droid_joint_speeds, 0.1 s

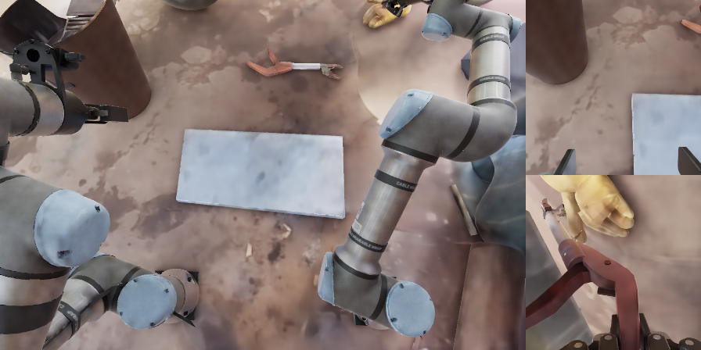R joints 69 -33 40 -129 -58 87, 985 -380 209, 60 34 -72, -80 26 -54, 19. L joints 73 -127 112 -102 -81 -17, 371 373 419, 48 2 -88, 2 -100 -1, 88. Camera 67 27 920, 34 2 -94, 2 -100 -1

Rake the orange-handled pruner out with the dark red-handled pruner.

[-0.06, -0.11, -0.04, 0.37, 0.01, 0.03, 1.00, 0.00, 0.00, 0.00, 0.00, 0.00, 0.00, 0.00]
